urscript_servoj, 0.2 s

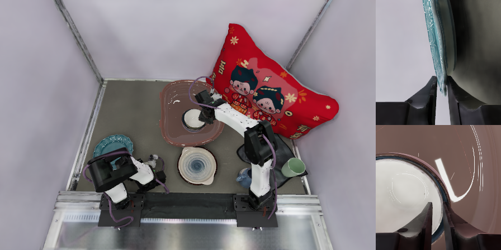R joints 33 115 91 -41 19 50, 408 -82 82, 49 -6 -87, -34 -93 -13, 14. L joints -60 94 18 -40 -70 -27, 165 329 47, 74 60 -31, -25 -18 -95, 12. Camera -141 22 977, 50 -1 -87, 1 -100 2
servoj([0.5674, 2.0113, 1.5888, -0.7142, 0.3359, 0.8777]) # right
rq_move(216) # right
servoj([-1.0510, 1.6466, 0.3089, -0.6917, -1.2301, -0.4658]) # left
rq_move(219) # left

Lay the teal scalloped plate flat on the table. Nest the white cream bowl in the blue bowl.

servoj([0.5672, 2.0108, 1.5917, -0.7139, 0.3338, 0.8804]) # right
rq_move(200) # right
servoj([-1.0183, 1.5506, 0.2726, -0.5842, -1.1583, -0.3111]) # left
rq_move(199) # left
